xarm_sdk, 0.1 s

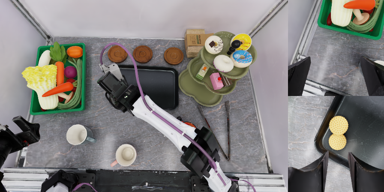R 377 112 91, 52 28 -81, 48 -88 0, 37. L 195 420 222, 73 28 -62, 35 -94 0, 92. Camera 150 2 766, 31 0 -95, 2 -100 0
right.set_servo_cartesian([377.1, 112.1, 91.3, 179.7, -36.2, 28.7])
right.set_gripper_position(342)
left.set_servo_cartesian([194.7, 419.9, 222.3, -179.6, -51.7, 20.4])
left.set_gripper_position(846)

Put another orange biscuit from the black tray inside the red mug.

right.set_servo_cartesian([372.2, 111.4, 90.1, 180.7, -34.9, 27.5])
right.set_gripper_position(337)
left.set_servo_cartesian([194.8, 419.8, 222.3, -179.6, -51.7, 20.4])
